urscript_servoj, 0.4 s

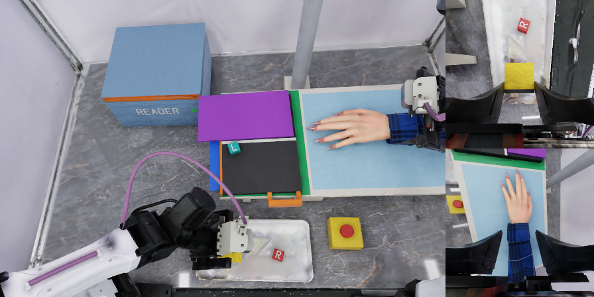R joints -14 98 100 -84 -44 -105, 354 -294 232, 26 65 -71, 95 -5 30, 80. L joints -49 65 31 -25 22 34, 123 90 52, 2 -61 -79, -100 -2 -1, 66. Camera -4 4 835, 43 11 -89, 6 -99 -10
servoj([-0.2442, 1.7179, 1.7422, -1.4648, -0.7693, -1.8255]) # right
rq_move(4) # right
servoj([-0.8595, 1.1265, 0.5381, -0.4415, 0.3862, 0.5917]) # left
rq_move(46) # left

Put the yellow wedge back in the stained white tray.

rq_move(0) # right
servoj([-0.8596, 1.1693, 0.5072, -0.3676, 0.3887, 0.5991]) # left
rq_move(80) # left
